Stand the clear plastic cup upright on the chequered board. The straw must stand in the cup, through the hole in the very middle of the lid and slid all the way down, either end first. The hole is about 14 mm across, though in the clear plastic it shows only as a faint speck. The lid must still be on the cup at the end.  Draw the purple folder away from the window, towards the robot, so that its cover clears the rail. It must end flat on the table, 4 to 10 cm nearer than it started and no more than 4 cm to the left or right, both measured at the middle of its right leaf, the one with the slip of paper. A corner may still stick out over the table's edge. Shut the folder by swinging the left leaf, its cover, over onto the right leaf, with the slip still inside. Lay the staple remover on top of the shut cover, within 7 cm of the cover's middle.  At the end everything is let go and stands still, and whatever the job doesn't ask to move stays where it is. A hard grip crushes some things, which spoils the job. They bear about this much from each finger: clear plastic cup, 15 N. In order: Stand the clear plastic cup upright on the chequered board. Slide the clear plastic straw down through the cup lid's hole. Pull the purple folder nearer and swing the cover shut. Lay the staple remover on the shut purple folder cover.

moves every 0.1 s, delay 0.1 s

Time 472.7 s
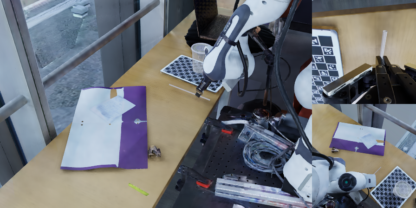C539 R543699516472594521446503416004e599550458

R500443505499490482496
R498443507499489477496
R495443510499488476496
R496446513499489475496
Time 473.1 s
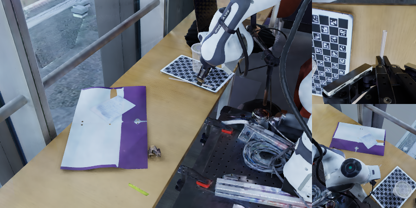C539 R543685518486597518456511411004e594540444

R501450517499489474496
R504454521499489474496
R505456524499489473496
R504457527500489473496
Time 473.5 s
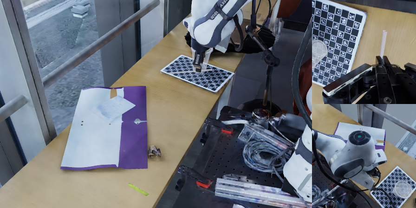C539 R542671520507598517471518406004e592535434

R504457529500489473496
R503457532501488473496
R502459536501488472496
R501462539500487472496
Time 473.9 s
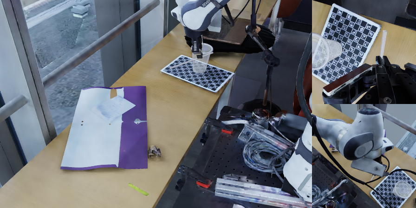C539 R543658525528594519487523404004e589536432

R500464542500486472496
R500465543500486472496
R500464543500486472496
R499463543500487472496
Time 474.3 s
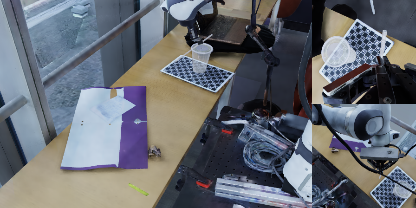C539 R543648531545586524504525403004e584538434

R499462543500487472496
R499464544500487471496
R501466544500487471496
R504471546500487471496
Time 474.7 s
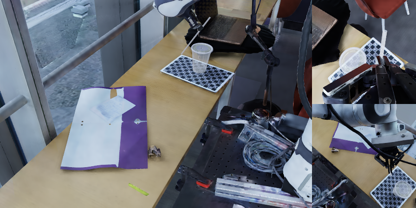C539 R544635542563570533526521406004e577544437

R506476548500488472496
R510482551500488472496
R512487551500489473496
R509492541500492479496
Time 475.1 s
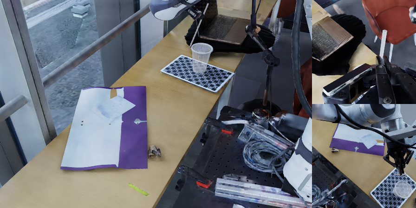C539 R546629553573553543543513411004e571550440

R509496536500494481496
R507497532500494483496
R507497529501495485496
R505497524501496488496
